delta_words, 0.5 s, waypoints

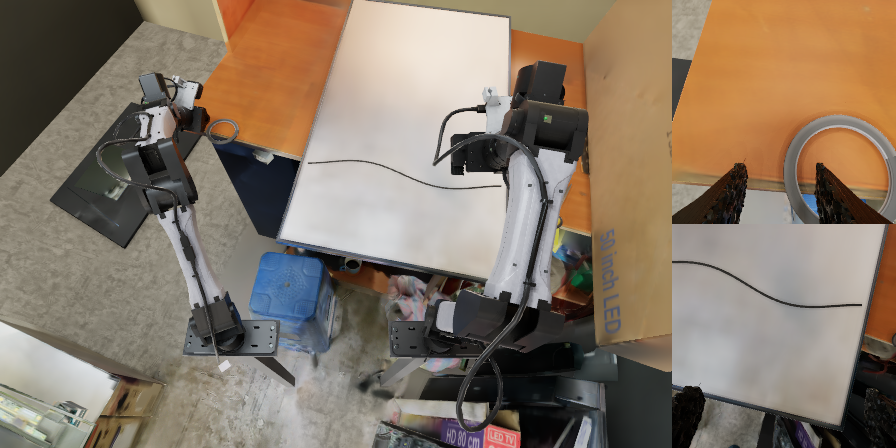R 260 580 428, 0 88 47, 100 0 1, 94. L -402 843 779, 17 73 67, 97 1 -25, 42. Camera 899, -1 89 45, 100 1 0

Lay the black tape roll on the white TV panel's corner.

L right 4 down 24 near 3 tipnear 2 tipright 1 open 1
